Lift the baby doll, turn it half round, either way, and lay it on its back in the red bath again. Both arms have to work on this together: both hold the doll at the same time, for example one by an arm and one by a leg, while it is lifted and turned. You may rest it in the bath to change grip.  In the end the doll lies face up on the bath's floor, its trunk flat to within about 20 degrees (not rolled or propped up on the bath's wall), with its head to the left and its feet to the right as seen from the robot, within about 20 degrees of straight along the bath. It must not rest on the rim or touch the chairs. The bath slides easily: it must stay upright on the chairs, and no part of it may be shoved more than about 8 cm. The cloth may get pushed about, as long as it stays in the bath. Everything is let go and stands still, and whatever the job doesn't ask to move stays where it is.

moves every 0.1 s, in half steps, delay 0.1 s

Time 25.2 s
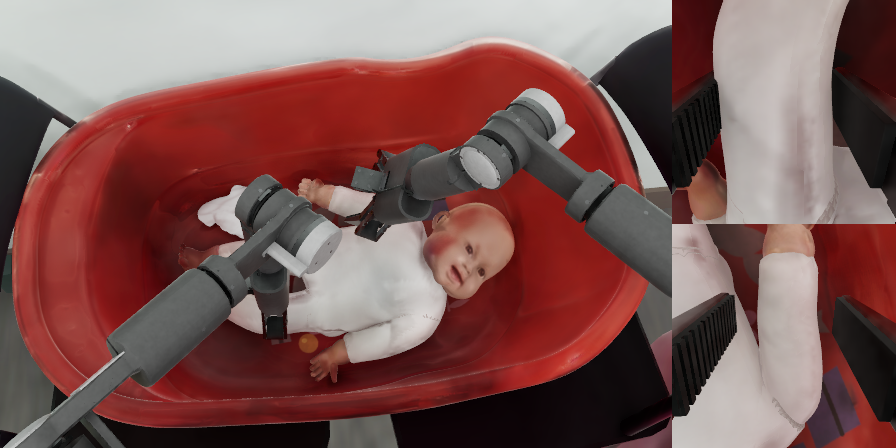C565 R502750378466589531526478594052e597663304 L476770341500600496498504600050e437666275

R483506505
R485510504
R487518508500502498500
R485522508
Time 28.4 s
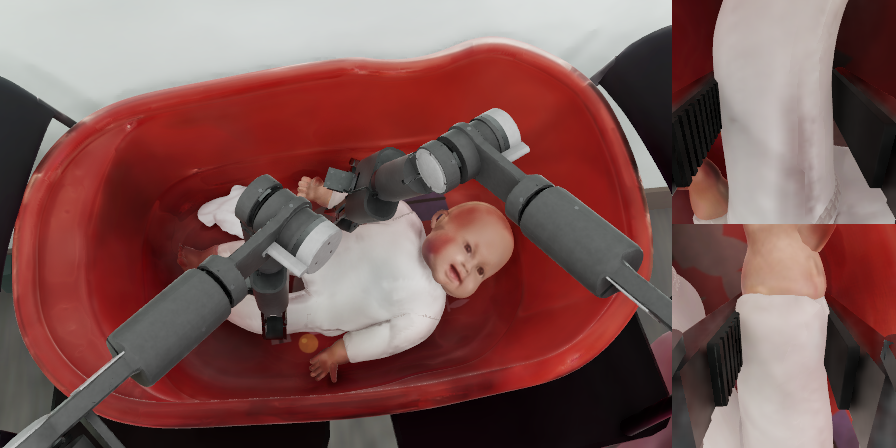C565 R496758382470589533530476592032e579656301 L476770341500600496498504600050e437666275

R510476504504512499500
R506486503502506498500
R502494502
hold
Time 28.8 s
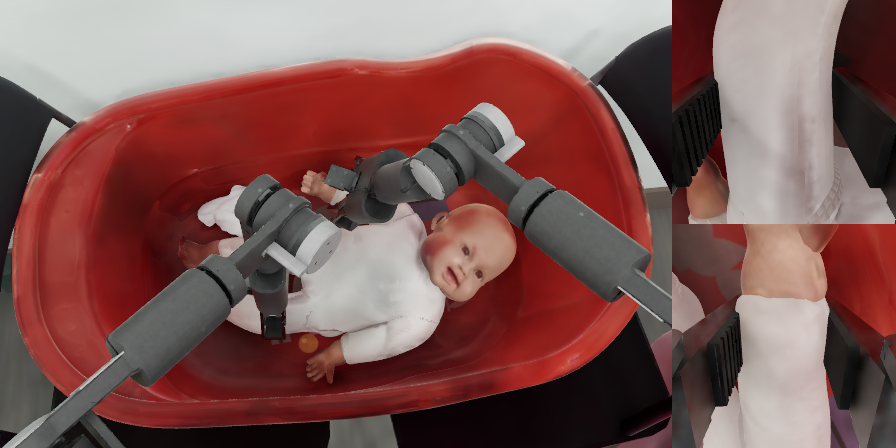C565 R497756382472589536535474590032e583658302 L476770341500600496499504600050e437666275

hold
R500496502502500500490 L500496500
R500492502 L500494500
R500486500498498498490 L500484502
R502480500497498493490 L500476502
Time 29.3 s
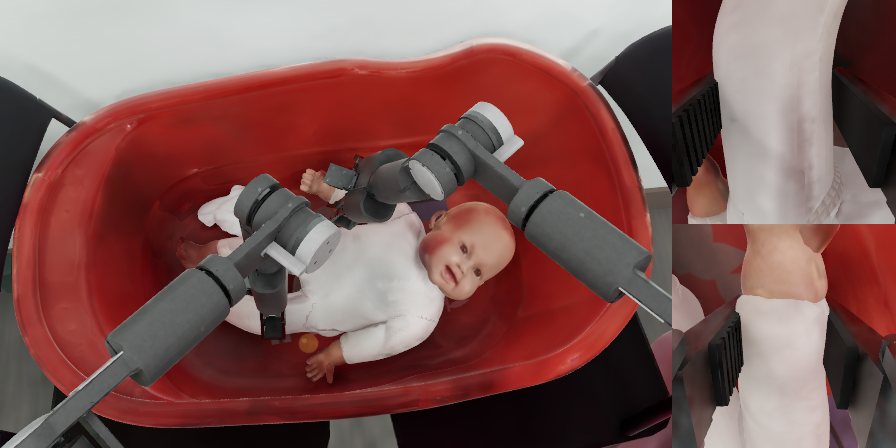C565 R498755382473589536535475590031e582658302 L476768341500600496498504600050e436666275

R499472504499500494490 L499472504502502500490
R497472504499500494490 L499470504
R500474502497500493490 L500470502
R498472502499500496490 L500472502500504500490
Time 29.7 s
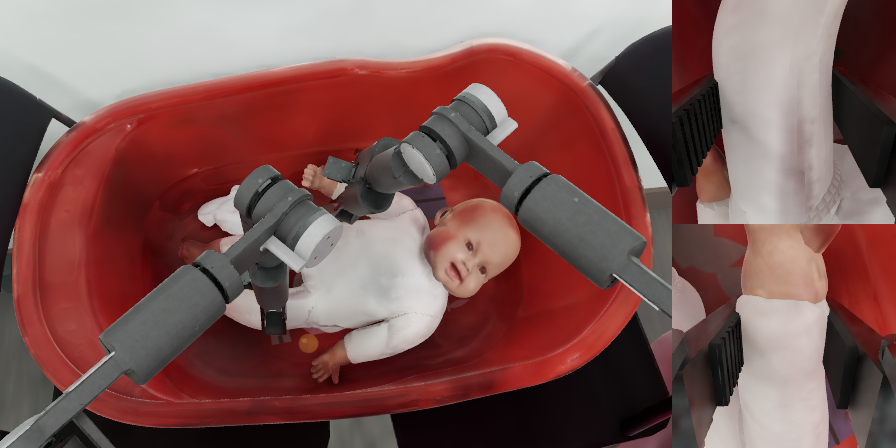C565 R498750382478592533533475591031e579653303 L476762341500600496498504600050e434666276

R497478504499500496490 L499480504
R503480505499502496490 L499480508502506500490
R507472505500506498490 L500476510502508500490
R511472506500508498490 L500472514502510500490
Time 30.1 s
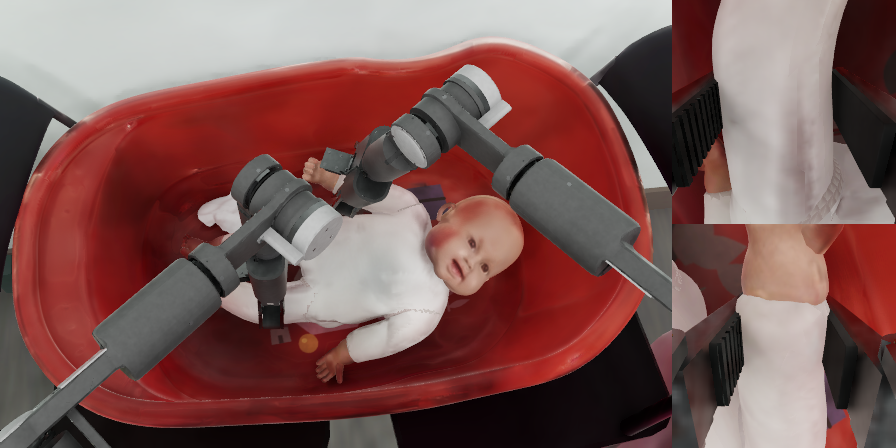C565 R499746382481592533535475590031e577650304 L476758342499600497501503600050e434665277

R513474506501508496490 L500472514502510502490
R513474506501508496490 L500472514502510502490
R511474506501508496490 L500472514502510500490
R511474506501508496490 L502472514502512500490
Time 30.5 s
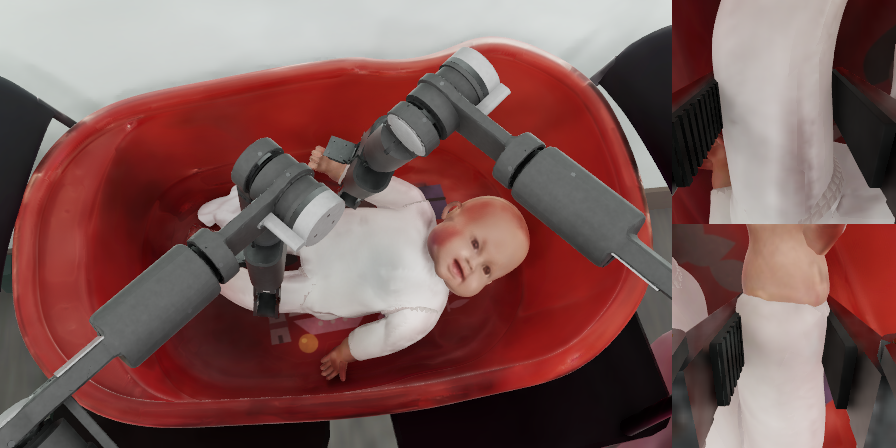C565 R502741383485593533540475588031e578648305 L476752345498600498508502600050e433663278

R512476504500508498490 L500474512502510500490
R506486503 L501486506
R501496504 L502496502
hold
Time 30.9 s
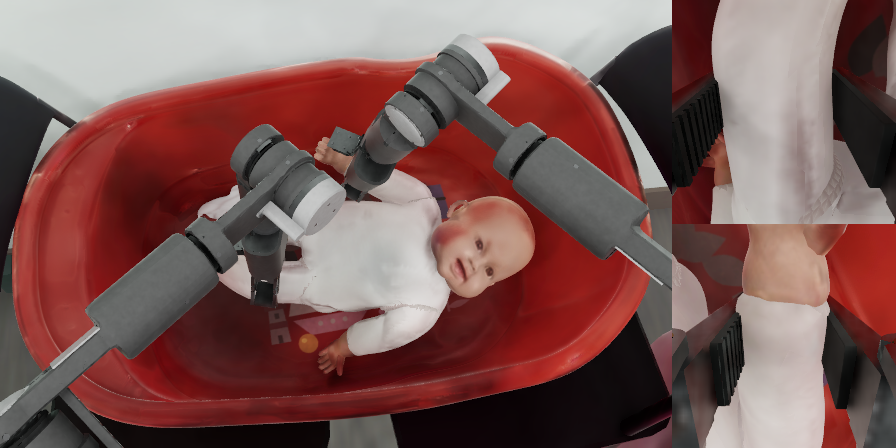C565 R503738383487593534543475587031e579647306 L476749346498600499512501599050e433661279

hold
hold
R504488499498504498490 L499488504500506502490
R513478496497508495490 L501476506500510502490
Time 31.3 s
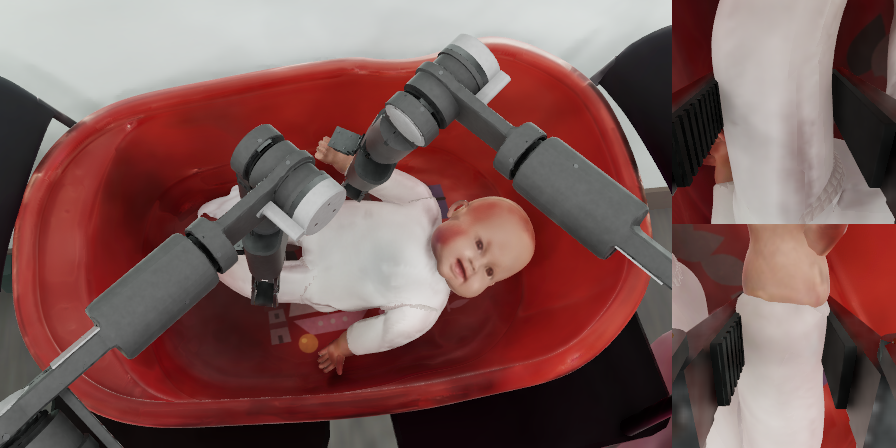C565 R505737383490594533545475586031e578646306 L476748346497600499515502599050e433660280

R512472498499508496490 L503470509502510500490
R511472498499508496490 L501470506502510500490
R511474496498508498490 L501472506500512502490
R513474496498508498490 L503472509500512502490
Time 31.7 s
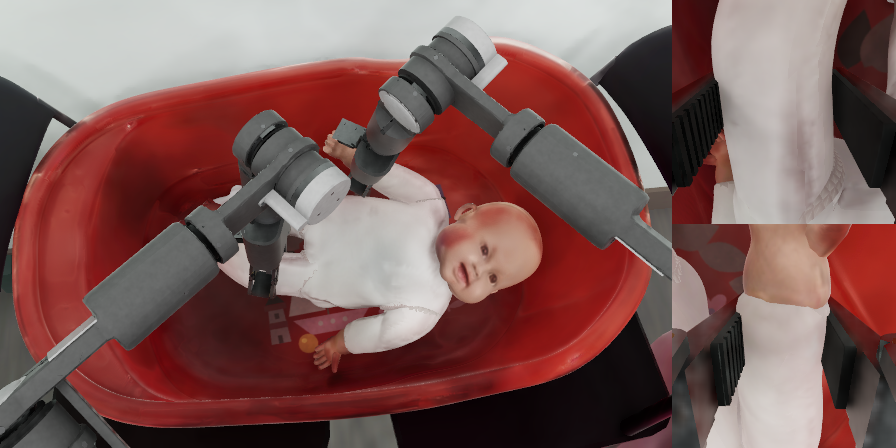C565 R507732382494595532550475583030e578644307 L476742348496600499522502598050e433658281

R508484499 L503480507502508500490
R506482499498504498490 L503480507502506500490
R511478496498508498490 L503476505502510500490
R513474496498510498490 L503470507502510500490
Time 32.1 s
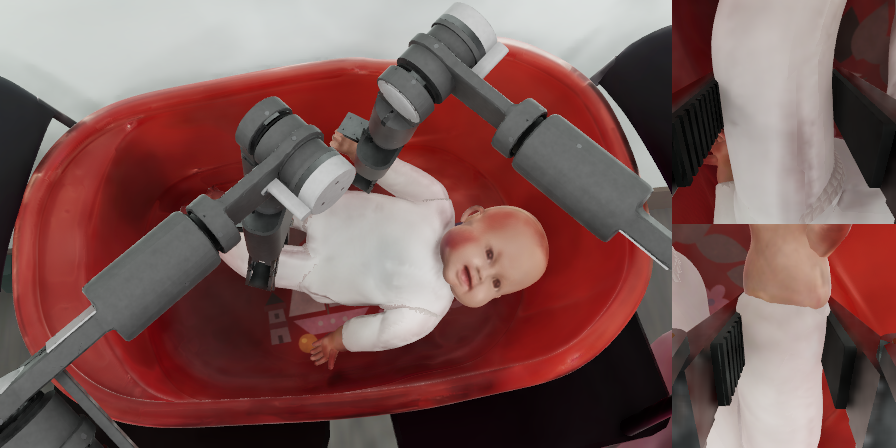C565 R509729381497595531552475582030e578642308 L476738349495600500527501596050e433656282

R513474494498510498490 L501472506502510502490
R513474494498510498490 L503470507502510502490
R513474496499508496490 L503470507502510500490
R513474496499508496490 L503470507502510500490
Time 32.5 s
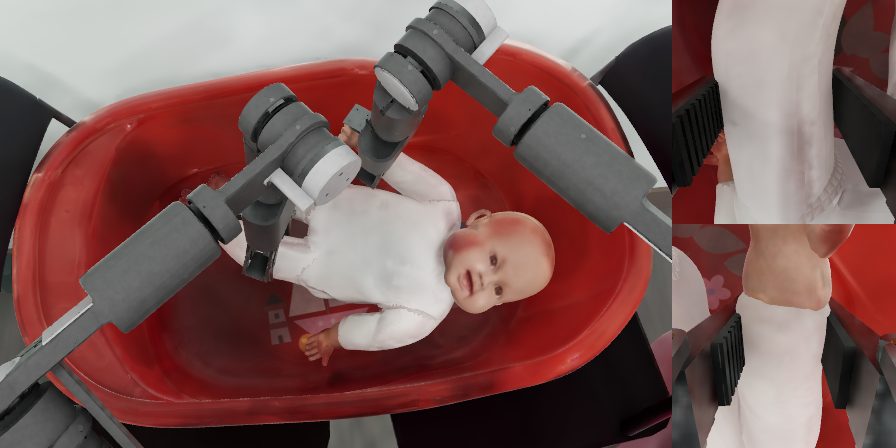C565 R513724380502596529557475578030e578640309 L477732350495600502534500594050e433654284

R509482497498506500490 L503478507502508500490
R509482495498506500490 L503478507502508500490
R513478494498510498490 L503476507502510502490
R513476496498510498490 L503472509504510503490
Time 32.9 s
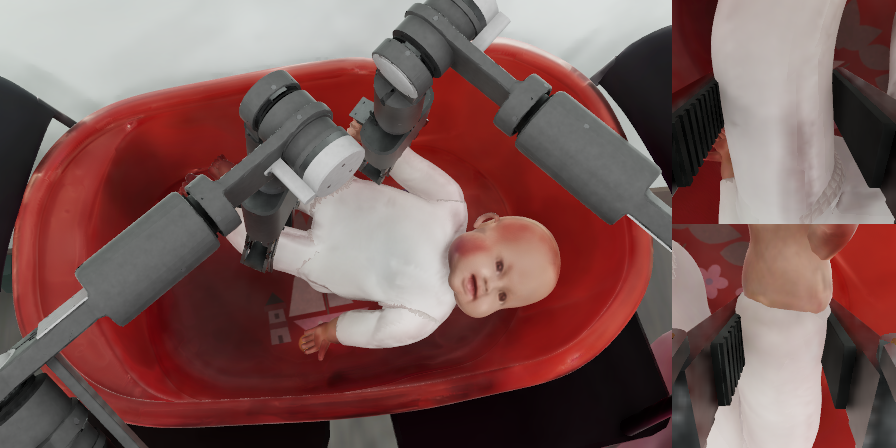C565 R515720378505596528561475575030e578638310 L477727351494600503540500592050e433651285

R511476494496510497490 L505470509504510503490
R513476494496510497490 L505472509502510502490
R511474494498510498490 L505472509502510500490e508494501
R511478496498510498490 L503472509504510501490e506496501
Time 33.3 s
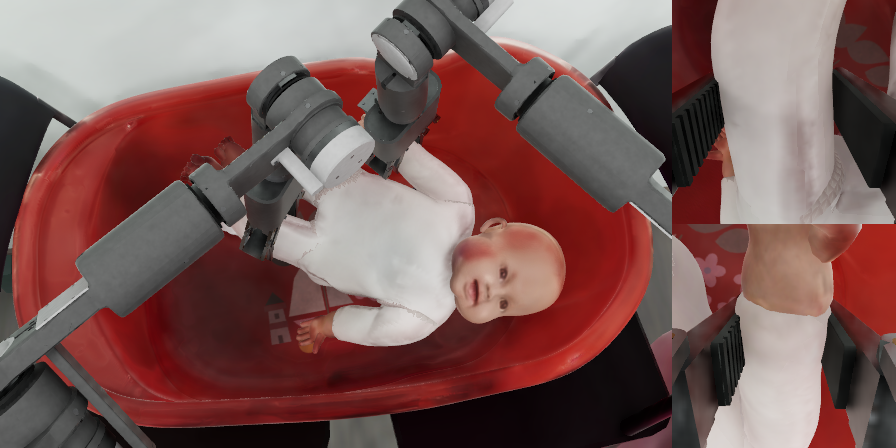C565 R518715377509596525567476570030e577635310 L478721353492600506548499588050e433649286

R511478496498510500490 L507474507504510503490
R511478494496512499490 L504472511504510503490
R513478496496510497490 L504472513504510503490
R511476496498512500490 L504472513504508503490
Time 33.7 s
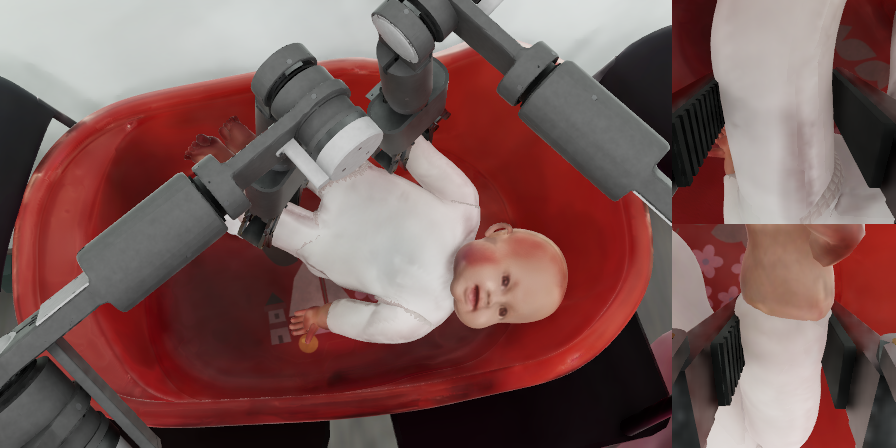C565 R520711375512597521571476566030e576632311 L479716354491599508554498584050e434646287

R513476496498512500490 L504470511504508503490
R513478496496510497490 L504470511504510503490
R509484497498508500490 L503480509502506502490
R505484495498510500490 L503480509504506503490
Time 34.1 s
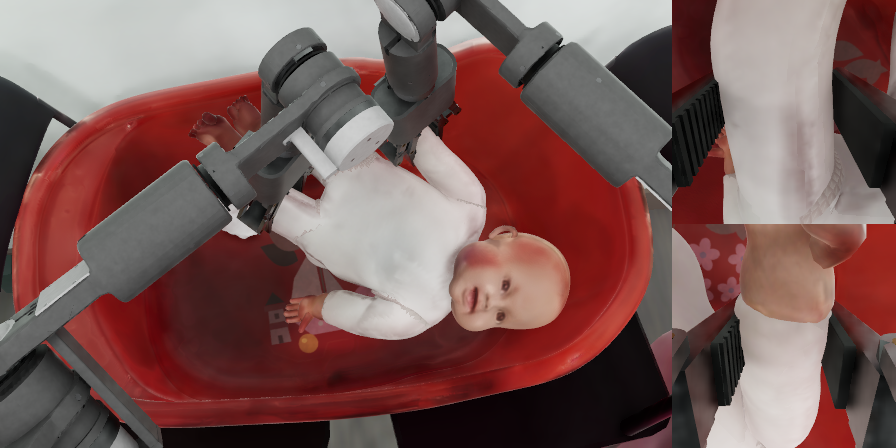C565 R522706374515597519576477561030e575628311 L479711356490599511559497581050e435643288

R509482495496512497490 L502474511504508503490
R509478495496514499490 L502472512503508505490
R509476493496514499490 L502472512505508505490e514492500
R509476493496512497490 L502472511505508505490e512496500
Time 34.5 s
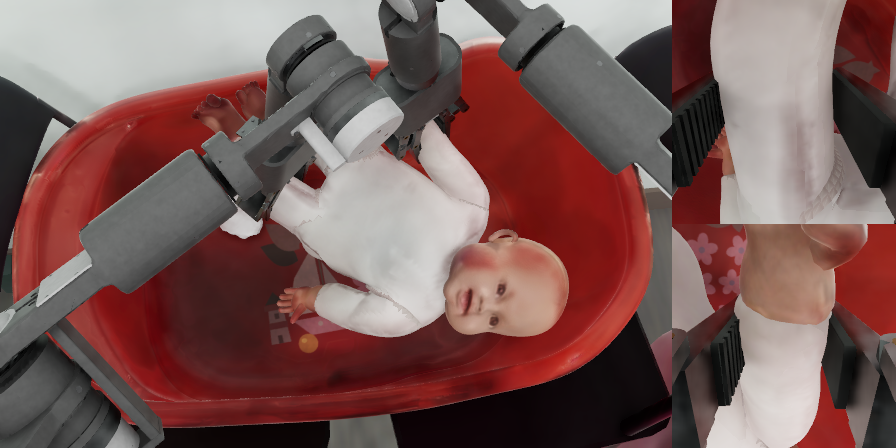C565 R524702373517598515581478555030e573624311 L479705359487598515564497577050e436641289

R507482497496508497490 L505482505
R510488491496516499490 L504484513504510503490
R513488482496526499490 L503482519505520505490
R513490484496524499490 L503484517505516505490
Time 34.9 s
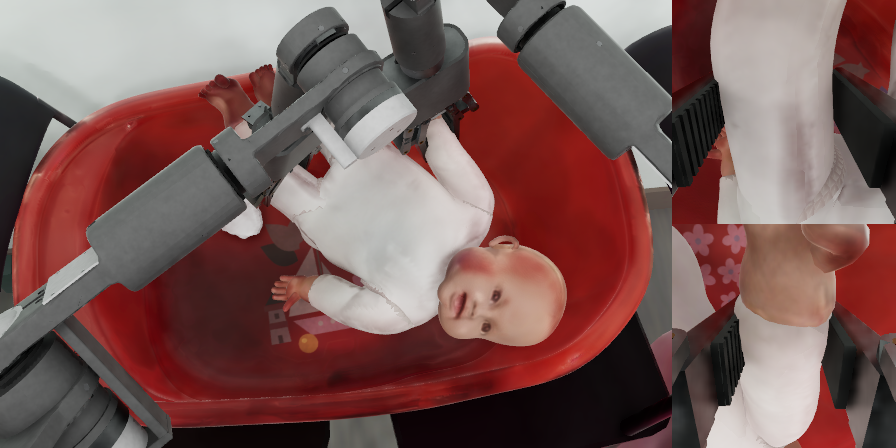C565 R527699370520598508588478543030e571620310 L480701361486597519572497570050e437639289

R511494482496524499490 L503490517506516503490
R510498475496526499490 L501494516504522503490e500508498
R508500479498522500490 L500496512502518502490e503510496
R508502479496524499490 L506500513502520502490
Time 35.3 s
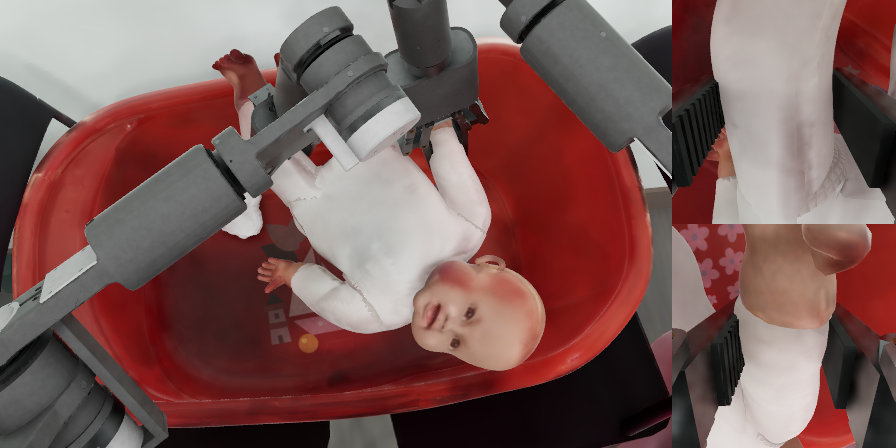C565 R529699366521598502594479527030e570619310 L481700365487596523582497558050e437639289

R510506475494530499490 L507500521504524503490
R507502481496524499490 L504500515504516501490
R503502482498524500490 L504500515504516501490
R504504474498530500490 L507500519504524503490
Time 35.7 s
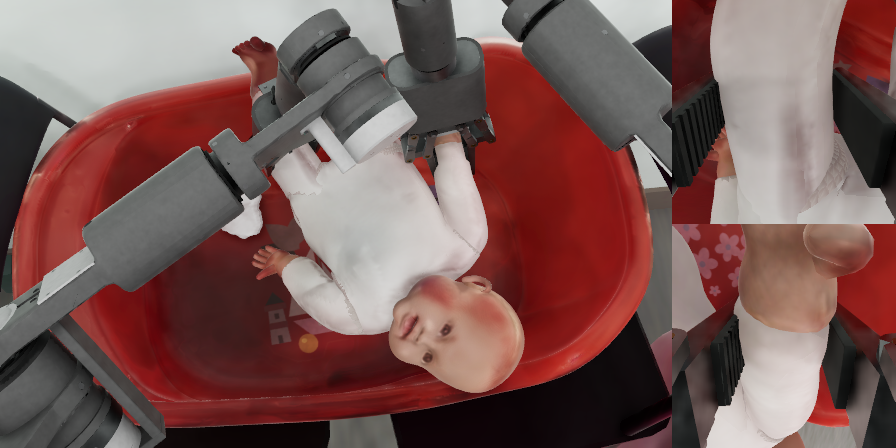C565 R530699361522597495597478508030e571619310 L483700368490596528590497544050e436640289

R505504481498522502490e512518504 L504500515502518502490e503510496
R504506487498520502490 L503500517504516501490e505514495
R505508485496526499490 L512504522504520499490
R502506486496522499490 L509504520504518501490
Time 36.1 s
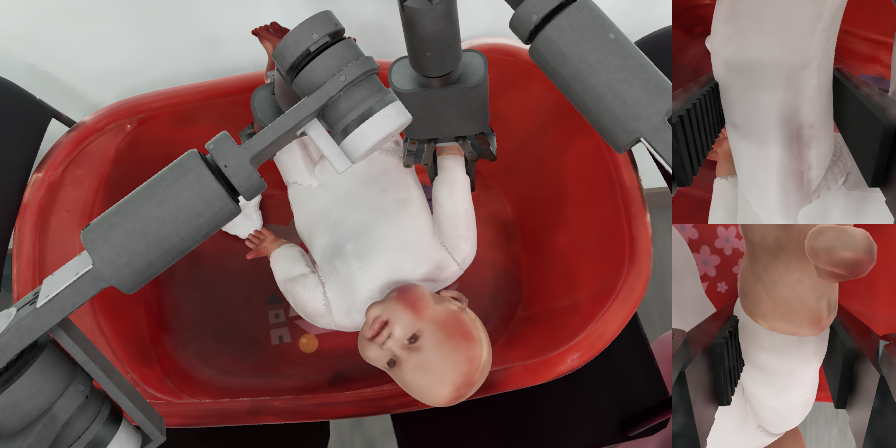C565 R530700358520597490598479494030e572621311 L485700372493595532595496531050e436640289

R498506486498524502490 L507502519504518501490
R497506483498528502490e508516503 L510502524506522501490
R500508488498522502490 L507502521504518501490
R496506487496522501490 L507502519504518501490e503508496
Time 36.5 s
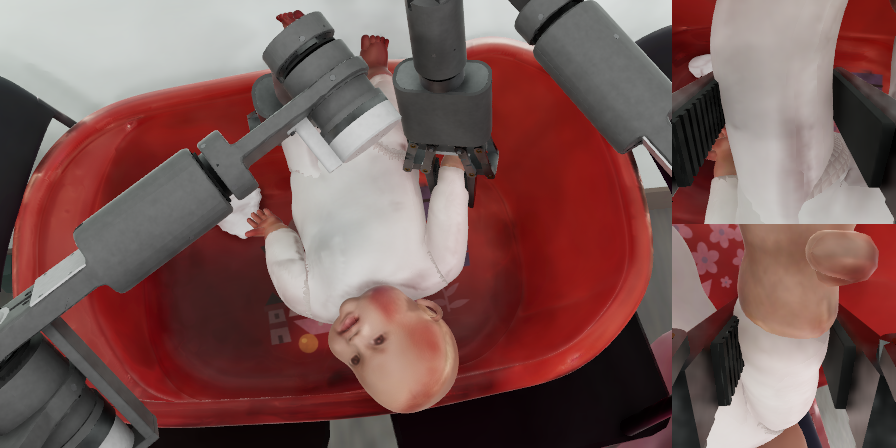C565 R530701355518597485595479478030e573622311 L487700376498594535599496517050e435641289

R496508485496528501490 L510502522506522501490e501512496
R494506487498524502490 L511506518504518499490
R495512491498522500490 L507508517504516499490
R492514488498526502490 L509510522504520499490
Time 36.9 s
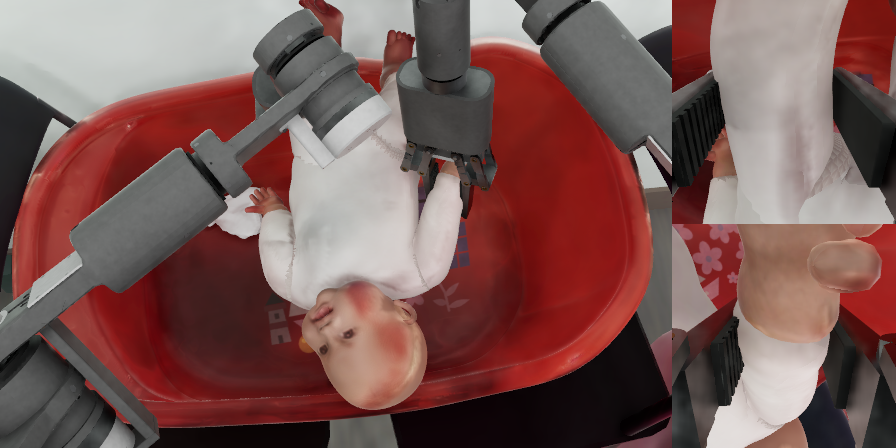C565 R528703352513597480589480459030e574624311 L490701381505592539600495499050e434642289

R492512488498524502490 L507510517504518499490
R491518490498522502490 L507512517504516499490
R488520488496524499490 L507518517505518497490
R488520488496524499490e496506497 L508520515505520497490
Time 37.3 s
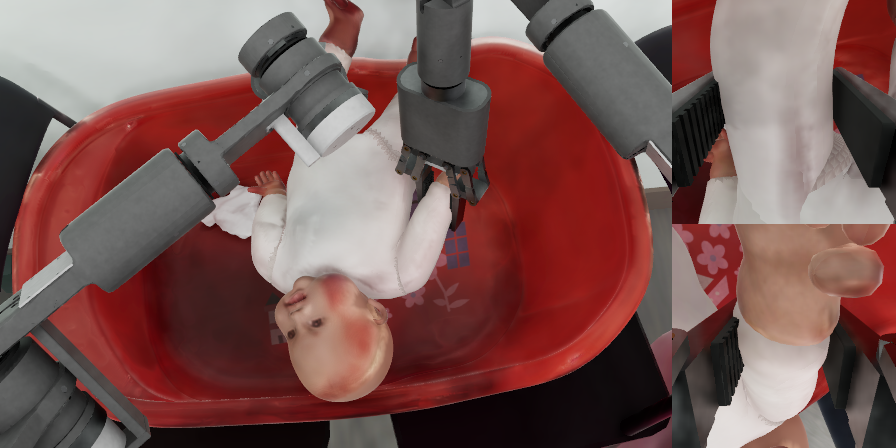C565 R526706350509597477582480447030e574627311 L492703385511590541599494486050e432643288

R486522486498522500490 L504524513505516497490e495520493
R488524490498518500490 L503524509503512496490e495522491
R489526490498516500490 L505526505503512496490
R488524488498518500490 L505524509503512496490
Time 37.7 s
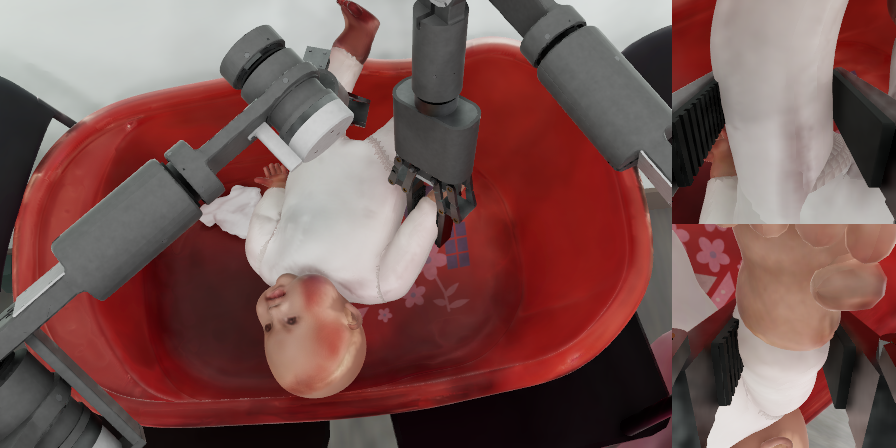C565 R523710348506597475573479435030e574629310 L494708387518589542596493474050e430646287

R491518492500512500490 L501518506502510498490
R493518491500510500490 L502518502502508498490
R491522490498514500490 L504522501503508496490
R489526490498514500490 L502524502503510496490
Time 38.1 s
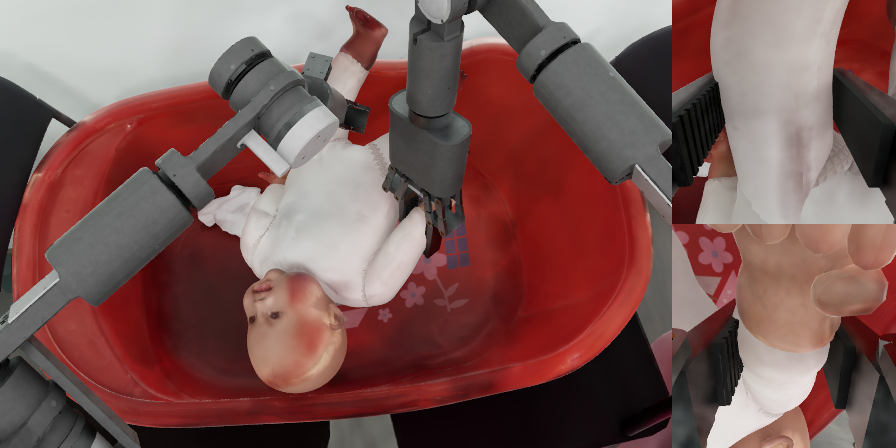C565 R521715346503597474566479428030e574633310 L495712388523588542594491467050e428649286

R488524486498516498490 L500526502503512496490
R488526488500516498490 L502526502503512496490
R493516493500508500490 L498516500502506498490
R495516493500508500490 L500516500500506498490
